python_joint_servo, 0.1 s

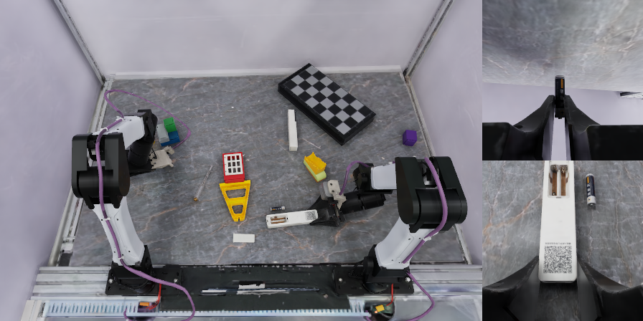R joints -1 99 33 -40 -68 -107, 180 -162 18, -10 93 -36, 99 10 0, 36. L joints 1 115 74 -59 -25 68, 305 413 40, -16 42 -89, -93 -36 0, 9. Camera -164 13 955, 49 3 -87, 0 -100 -3
right.servo_j([-0.013, 1.731, 0.575, -0.706, -1.181, -1.874])
right.gripper.move(0.036)
left.servo_j([0.024, 2.002, 1.288, -1.025, -0.441, 1.186])
left.gripper.move(0.009)

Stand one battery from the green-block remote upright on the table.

right.servo_j([-0.008, 1.731, 0.580, -0.705, -1.157, -1.861])
right.gripper.move(0.009)
left.servo_j([0.021, 2.047, 1.306, -1.025, -0.440, 1.183])
left.gripper.move(0.000)
